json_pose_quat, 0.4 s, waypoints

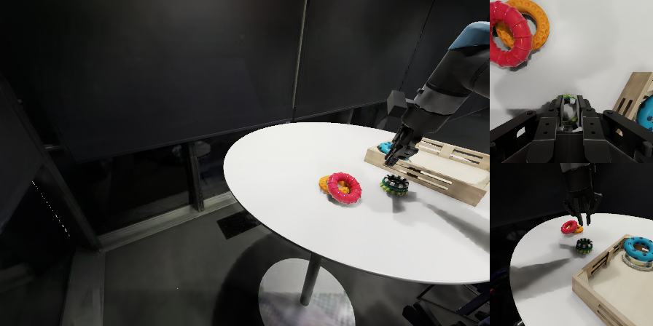R 487 -33 105, 26 -8 -96, 52 -83 20, 18. Camera 278 551 364, 76 -43 -50, -50 -87 -2
{"arm": {"position": [0.487, -0.033, 0.105], "rotation": [0.073, 0.950, 0.283, 0.113], "gripper": 0.018}}

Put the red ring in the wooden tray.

{"arm": {"position": [0.520, 0.077, 0.080], "rotation": [0.126, 0.921, 0.308, 0.200]}}
